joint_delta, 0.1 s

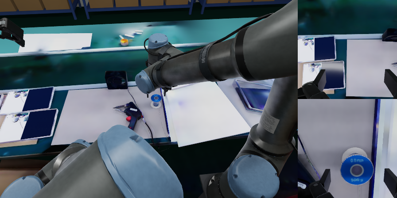R joints -51 -103 -118 -49 90 38, 466 -99 73, 0 -1 -100, 1 -100 1, 80. L joints -45 -53 -110 -84 70 41, 378 368 445, 50 2 -86, 0 -100 -2, 87. Camera -120 -7 727, 65 -6 -75, -10 -100 0

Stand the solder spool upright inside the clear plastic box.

R498482494521503498494 L500500500500500500501
